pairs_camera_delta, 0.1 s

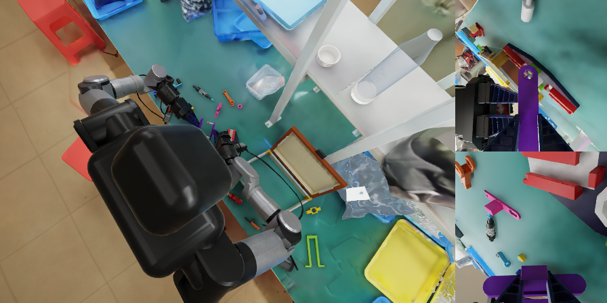R -54 -86 1019, -21 -59 78, -26 80 54, 22. L -142 -125 1019, 62 73 30, 18 -50 85, 18. Camera 1044, 0 -23 -97

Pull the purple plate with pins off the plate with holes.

R: position x=+0 y=+0 z=+0 rotation rx=+0.0 ry=-0.1 rz=+0.0 grip=-22 | L: position x=+1 y=+5 z=+2 rotation rx=-2.9 ry=-3.7 rz=+1.9 grip=-18
